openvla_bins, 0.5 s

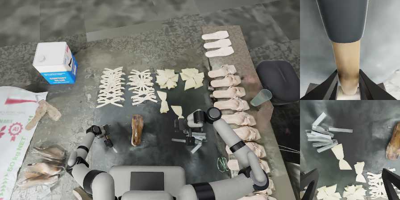R 198 165 1018, -4 44 90, -100 -4 -3, 89. L -346 249 1372, -11 29 95, -87 43 -23, 27. Camera 1387, 2 -43 -90

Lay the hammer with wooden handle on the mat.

128 128 128 128 128 128 252 128 131 135 128 128 128 0
